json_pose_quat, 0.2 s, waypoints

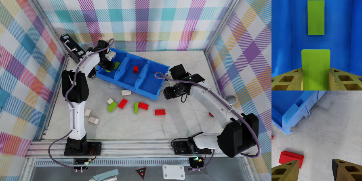R 276 -198 141, 31 10 -95, 34 -94 1, 44. L 523 189 81, 35 -13 -93, -40 -92 -2, 31. Camera -109 -2 852, 50 1 -87, -1 -100 -1
{"right": {"position": [0.276, -0.198, 0.141], "rotation": [0.025, -0.971, -0.172, -0.163], "gripper": 0.044}, "left": {"position": [0.523, 0.189, 0.081], "rotation": [0.027, 0.961, -0.202, 0.186], "gripper": 0.031}}

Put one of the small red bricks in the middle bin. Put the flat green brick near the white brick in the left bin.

{"right": {"rotation": [0.024, -0.971, -0.171, -0.164]}, "left": {"position": [0.527, 0.183, 0.043], "rotation": [0.041, 0.959, -0.208, 0.186], "gripper": 0.024}}
